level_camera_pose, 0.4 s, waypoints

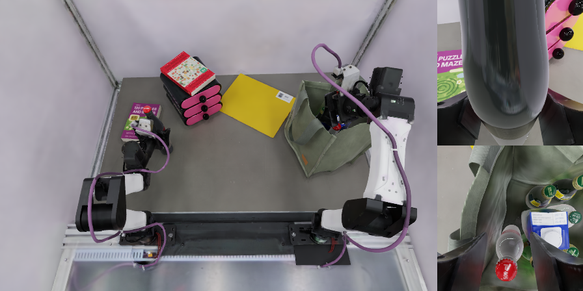R 329 666 485, -34 69 64, 90 2 44, 54. L -257 821 547, 25 3 97, 97 -3 -25, 56. Camera 959, -3 87 49, 100 4 0
R582666371466569564590502544054 L436705387525503597597497475056

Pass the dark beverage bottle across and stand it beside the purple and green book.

R583675369467567566590501544054 L436706387525503597597497475016
